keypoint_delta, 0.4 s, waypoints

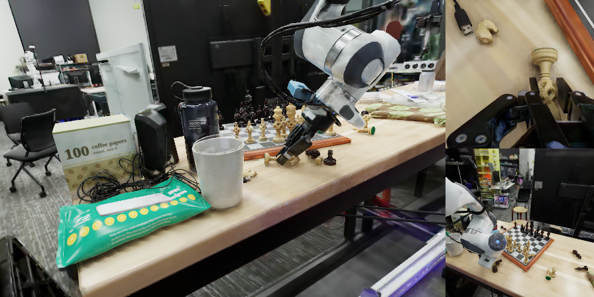R 133 257 632, -63 77 10, 15 -1 99, 25. Camera 275, -3 33 94, 100 8 0

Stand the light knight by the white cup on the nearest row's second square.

R495475508514508513504508464
